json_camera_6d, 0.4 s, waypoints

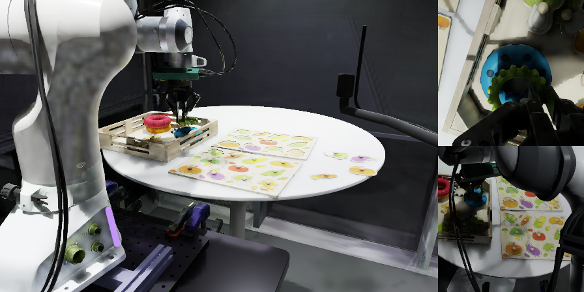R -129 -88 1168, -1 95 32, -100 -4 9, 15. Camera 371, 0 -94 -33
{"arm": {"position": [-0.129, -0.088, 1.168], "rotation": [-0.098, 0.314, -0.944, -0.995, -0.044, 0.089], "gripper": 0.015}}

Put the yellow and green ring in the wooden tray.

{"arm": {"position": [-0.128, -0.070, 1.168], "rotation": [-0.116, 0.327, -0.938, -0.993, -0.042, 0.108], "gripper": 0.000}}
